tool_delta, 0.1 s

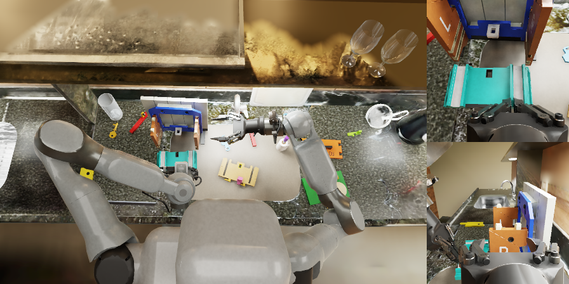R 12 1001 404, -97 26 3, 3 -1 100, 76. L -87 1128 291, -1 87 49, 100 0 2, 7. Camera 1217, 1 94 33, 100 -1 0

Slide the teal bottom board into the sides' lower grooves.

R500500500500500500499 L503500501500501501493
